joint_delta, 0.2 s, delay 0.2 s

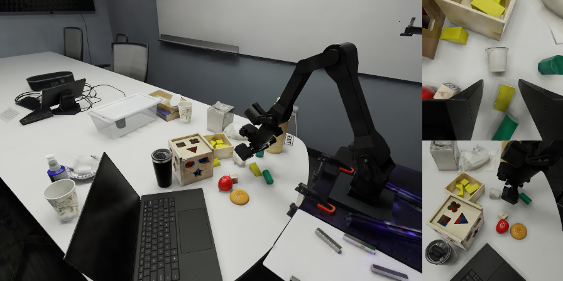R joints -11 125 53 8 3 0, 397 -86 78, 41 -13 -90, -22 -98 4, 50. Camera 58 607 618, 52 -67 -53, -78 -63 2

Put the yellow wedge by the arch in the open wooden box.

R512485352666560659499
